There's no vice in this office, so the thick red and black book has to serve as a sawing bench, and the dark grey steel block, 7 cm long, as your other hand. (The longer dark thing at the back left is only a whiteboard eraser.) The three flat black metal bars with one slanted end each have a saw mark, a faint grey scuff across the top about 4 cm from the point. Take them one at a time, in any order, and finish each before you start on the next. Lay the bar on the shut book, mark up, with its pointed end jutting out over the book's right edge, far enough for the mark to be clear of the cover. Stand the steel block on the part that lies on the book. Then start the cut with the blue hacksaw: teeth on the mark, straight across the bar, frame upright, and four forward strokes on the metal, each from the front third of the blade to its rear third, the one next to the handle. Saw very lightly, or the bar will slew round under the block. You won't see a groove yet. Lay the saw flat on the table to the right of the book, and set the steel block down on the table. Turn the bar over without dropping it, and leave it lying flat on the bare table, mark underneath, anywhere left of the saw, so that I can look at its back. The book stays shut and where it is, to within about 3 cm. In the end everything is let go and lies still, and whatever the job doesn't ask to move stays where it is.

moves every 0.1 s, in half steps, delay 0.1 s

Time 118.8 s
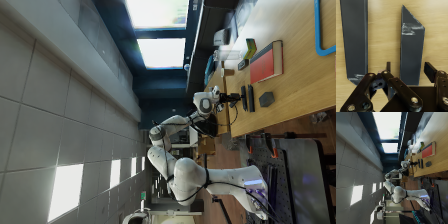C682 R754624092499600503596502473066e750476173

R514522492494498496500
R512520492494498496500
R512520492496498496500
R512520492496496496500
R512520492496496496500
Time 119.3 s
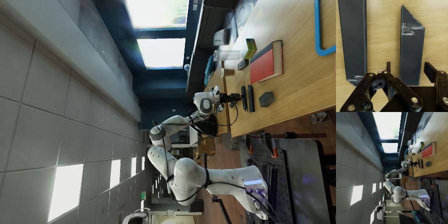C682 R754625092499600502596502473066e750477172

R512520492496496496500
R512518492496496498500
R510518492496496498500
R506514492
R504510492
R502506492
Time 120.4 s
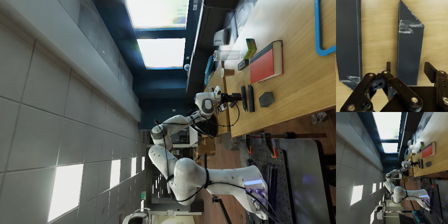C682 R756627090500600500597500474066e750479171

hold
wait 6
R500500504500500500460
R500500504500500500460
R500500502500500500460
R500500502500500500460
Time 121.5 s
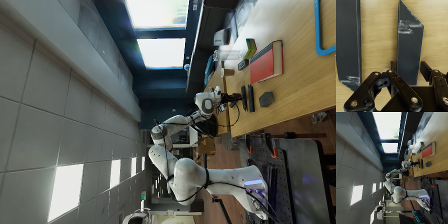C682 R756627090500600500597500474043e750479171

R498500502500500500460
R498500502500500500460
R498500502500500500460
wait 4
R496454502
R494406504
R478376505500492500490
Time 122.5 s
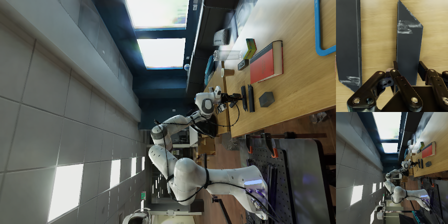C682 R756626090500600500597500474042e749477172

R462356507502486502490
R440376514502476502490
R421404518502470502490
R423436520502472502490
R413458519504470504490
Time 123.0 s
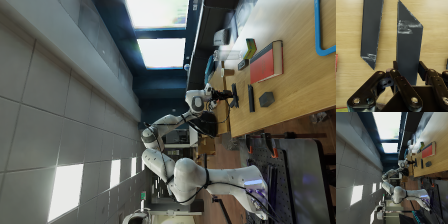C682 R746607089501600499599499486042e743465176

R410470515502466504490
R406474511502462502490
R434476508500472502490
R434474504500472500490
R432474502498468502490
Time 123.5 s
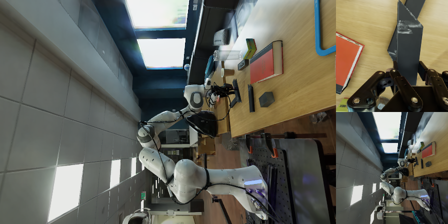C682 R731605091500600501600500502042e735461176

R420472500498464502490
R438476500498472502490
R432476498498472500490
R428476498496468500490
R418476498496464500490
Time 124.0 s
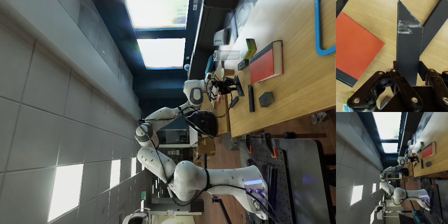C682 R717604091500600502598500520042e728459175

R436478498496472502490
R432478496496472502490
R430480494496468502490
R418482494496464502490
R436482494496472502490
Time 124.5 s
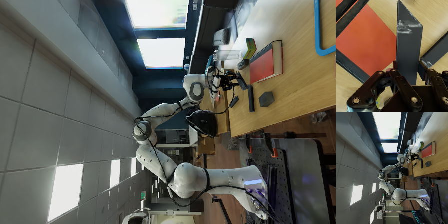C682 R703603092500600502593499538042e720458174

R430484494496472502490
R426484490496468502490
R416486491496464502490
R434486488494472502490
R429486484494472502490
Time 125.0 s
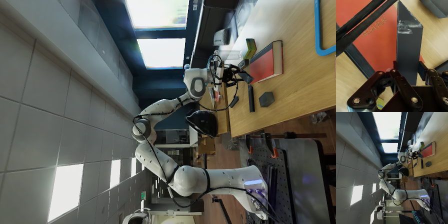C682 R689603093501600502584498554042e712457174

R425488482494468504490
R413490481494464504490
R431490480496472504490
R425494480496472504490
R421498480496468504490
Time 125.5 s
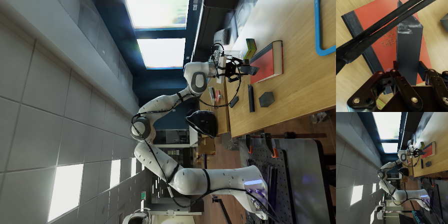C682 R675603094501600501573499568042e704458174

R411502479498464504490
R427504480498472504490
R423508480498472504490
R423510480500470504490
R421510480500468504490
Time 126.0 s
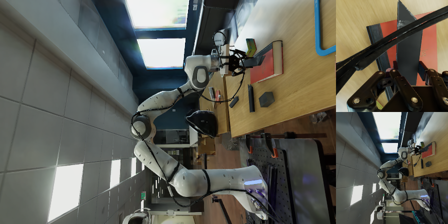C682 R662603094500600499560500580042e696459174

R433508480500474502490
R451520481500482502490
R469528481500488502490
R481534481500490502490
R485534480500492504490
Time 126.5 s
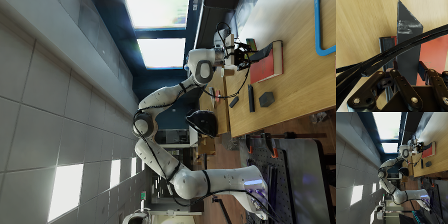C682 R653606094501600499550500586042e690463173

R485528478500492504490
R481524477498494504490
R479520477498494506490
R479518477496494506490
R479518479496494506490
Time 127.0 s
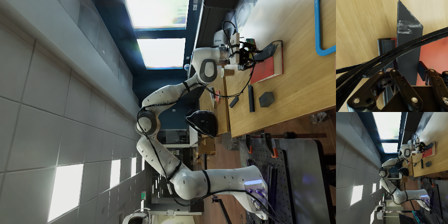C682 R652611094501600501548499588042e689466170

R481514479496496504490
R483508478496496504490
R483504476496496504490
R485500476496496506490
R487500478496498506490
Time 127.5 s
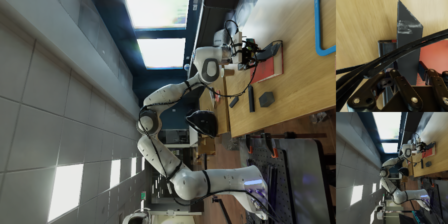C682 R651614094502600501547499588042e688468170

R487500478496498506490
R489500482
R494502488
R496502494
hold
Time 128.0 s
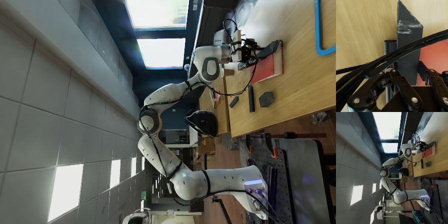C682 R650613091499600499545501589042e688469169

hold
hold
hold
hold
R502506500
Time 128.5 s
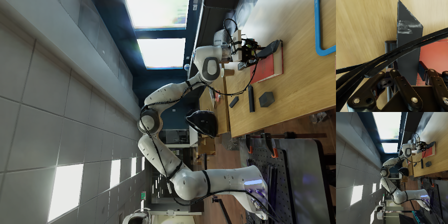C682 R650614091499600499546501589042e688469169

R502514498
R502514498500500500520
R500512498500500500520
R500510498500500500520
R500508500500500500513
R500506500
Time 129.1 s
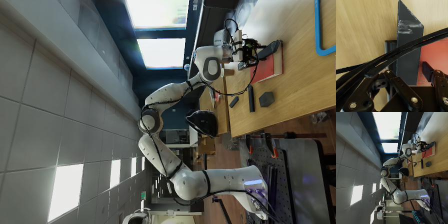C682 R650615091499600499547501588060e687470169

R500504500
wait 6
R502460502500502500500
R504420504500506500500
R510412514500518498500
R521416527502530498500
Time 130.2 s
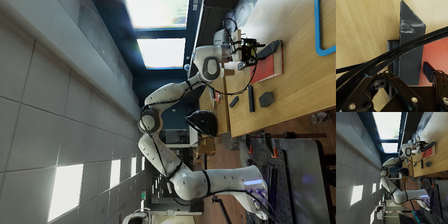C682 R649612089498600497548503587062e688469169

R533440547506542498505
R542464559506550498505
R546480563508554498507
R548486561506556496500
R546486557504558498506
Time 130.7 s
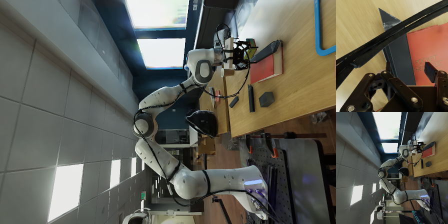C682 R653605093498600498570502571069e691462173

R542484555502558498500
R540482553500558500506
R540480553500558500500
R540480553500560500505
R540480551500560498500
